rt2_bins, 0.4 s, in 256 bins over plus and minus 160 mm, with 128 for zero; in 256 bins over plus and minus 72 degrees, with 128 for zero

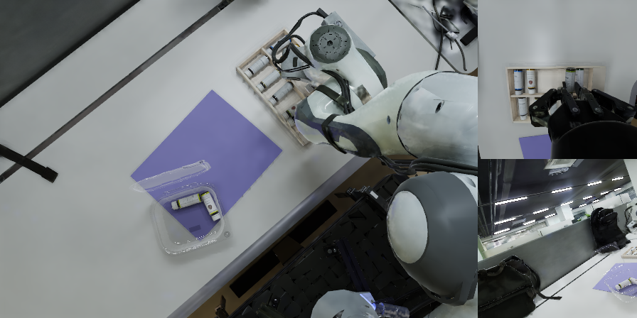R 469 -366 58, 1 -20 -98, -100 2 -2, 22. Camera 361 1 1001, 9 -8 -99, -66 -75 0

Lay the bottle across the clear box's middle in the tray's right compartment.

0 128 129 129 128 128 128 254
